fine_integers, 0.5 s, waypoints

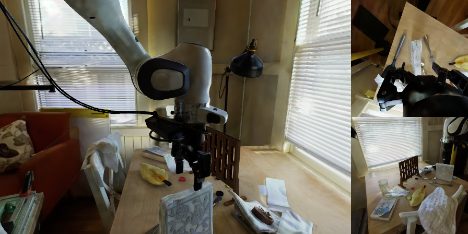R 498 -73 201, -3 0 -100, -10 100 0, 88. Camera 268 -519 494, 39 89 -23, 92 -39 1
49769,-7304,20088,1556,-31119,15,8780

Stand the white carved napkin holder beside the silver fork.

49707,-7132,13119,1997,-31206,-62,6284
